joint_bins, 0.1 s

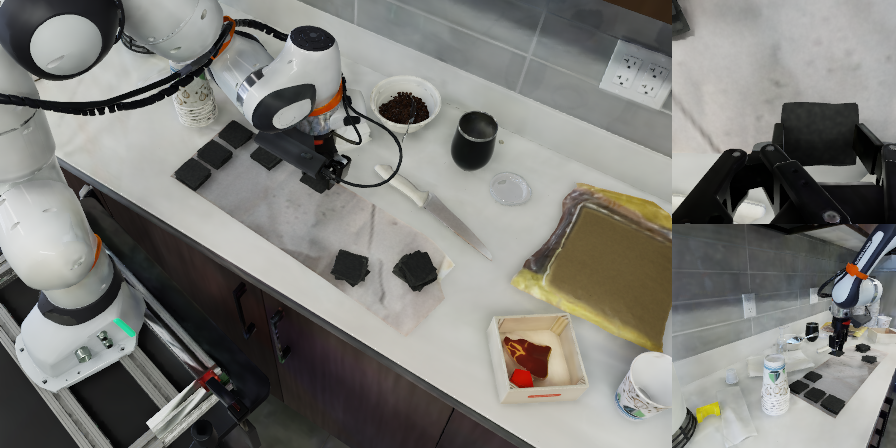R joints -12 7 3 -144 -1 151 -18, 462 -74 71, 0 0 -100, -16 99 0, 54. Camera -50 -661 1043, 39 41 -82, 72 -69 0

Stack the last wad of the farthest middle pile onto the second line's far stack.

128 128 128 128 128 128 128 40
